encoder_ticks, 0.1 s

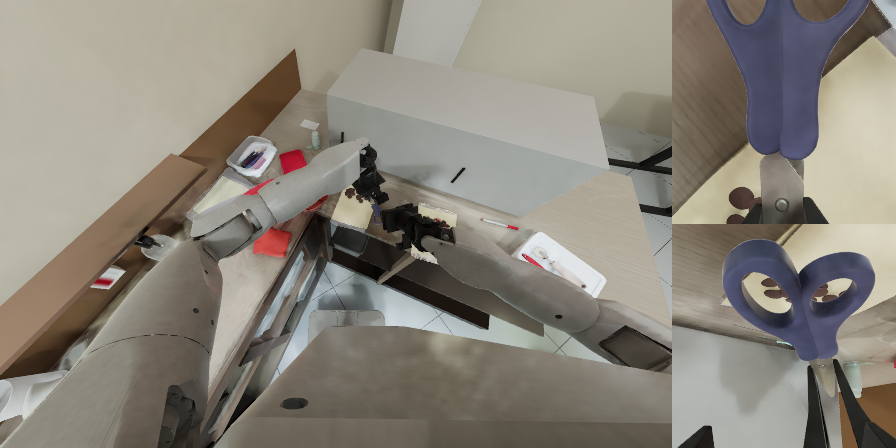R joints -17 -52 50 127 100 31 54, 482 -117 170, 69 19 -69, -25 97 2, 57. L joints 53 22 -69 -81 -23 -13 81, 571 -63 122, -11 -24 -96, -44 88 -17, 15. Torso joints -135. Base. Camera 161 63 741, 43 1 -90, 1 -100 -1
1854,1459,2619,3489,3191,2400,2661,57,2650,2297,1260,1126,1783,1906,2974,15,-135,0,0,2048

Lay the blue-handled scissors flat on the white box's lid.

1848,1464,2630,3485,3207,2410,2658,58,2659,2286,1258,1145,1788,1894,2983,0,-135,0,0,2048
